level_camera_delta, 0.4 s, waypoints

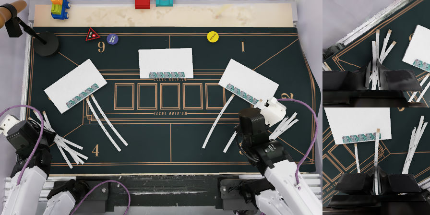R 317 754 38, 38 77 51, 79 3 -62, 9. L -439 787 -8, -54 77 34, 53 0 85, 20. Camera 813, 1 99 12, 100 -1 0

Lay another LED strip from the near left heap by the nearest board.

R455511505502493500493 L500500500500500500499
